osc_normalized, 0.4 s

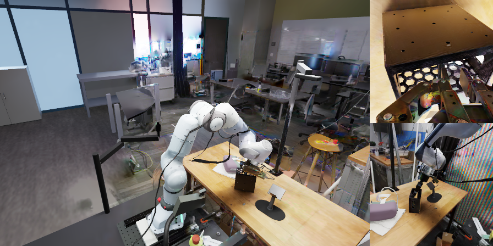R 559 0 129, 10 46 -88, -65 70 30, 22. Camera -408 -792 1020, 47 78 -40, 86 -52 0

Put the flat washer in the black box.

[-0.015, -0.017, 0.319, -0.001, 0.004, -0.011, 0.48]
